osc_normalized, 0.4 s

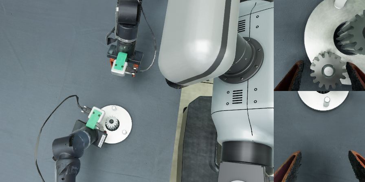R 292 -103 112, 5 42 -91, 99 -11 0, 60. L 360 95 26, -12 -40 -91, -96 29 0, 55. Camera 197 242 991, 5 -30 -95, -99 -15 0

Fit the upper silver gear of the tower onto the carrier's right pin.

[0.000, 0.000, 0.000, 0.000, 0.000, 0.000, -0.32, -0.022, 0.038, 0.164, -0.007, -0.001, -0.031, -0.21]
